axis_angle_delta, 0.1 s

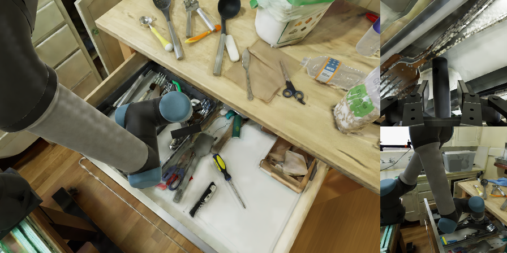R 558 -153 -148, 38 25 -89, -78 60 -16, 34. Camera 232 -451 612, 35 29 -89, 64 -76 1

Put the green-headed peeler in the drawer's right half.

position: 0.3 0.1 -0.4; rotation: -0.96 -0.27 -0.01 0.2; gripper: 3.4
